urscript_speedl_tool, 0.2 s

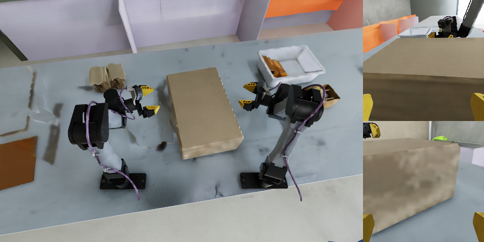R 306 777 603, -93 2 38, 38 -1 93, 93. L -136 702 523, 94 1 33, 33 5 -94, 90. Camera 879, -1 87 50, 100 1 0

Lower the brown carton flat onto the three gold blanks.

speedl(in_tool([-0.007, -0.003, -0.001, -0.01, -0.02, 0.02]), a=5) # right
rq_move(0) # right
speedl(in_tool([0.003, 0.000, 0.002, 0.00, 0.01, 0.03]), a=5) # left
rq_move(8) # left
